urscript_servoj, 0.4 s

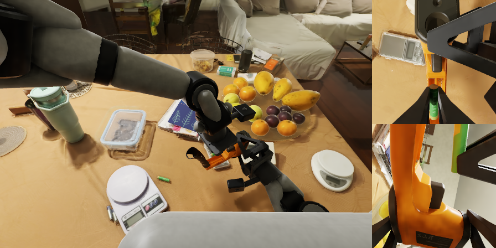R joints 47 40 3 -147 -88 -11 5, 406 -99 155, 87 49 1, -13 21 97, 72. L joints -84 29 -94 -109 92 40 15, 381 -38 169, 17 -32 -93, -88 -47 0, 9. Torso joints 607. Base. Camera 63 59 591, 70 1 -71, 1 -100 0
servoj([0.8191, 0.7057, 0.0507, -2.5625, -1.5357, -0.1974, 0.0924]) # right
rq_move(50) # right
servoj([-1.4627, 0.5066, -1.6415, -1.9099, 1.5989, 0.6903, 0.2632]) # left
rq_move(229) # left
set_torso([0.607])
set_base([0.000, 0.000, 0.0000])

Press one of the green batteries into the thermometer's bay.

servoj([0.8141, 0.7247, 0.0413, -2.5625, -1.5279, -0.1709, 0.0924]) # right
rq_move(165) # right
servoj([-1.5251, 0.4595, -1.7310, -1.8708, 1.6317, 0.6064, 0.2360]) # left
rq_move(255) # left
set_base([0.000, 0.000, -0.0001])
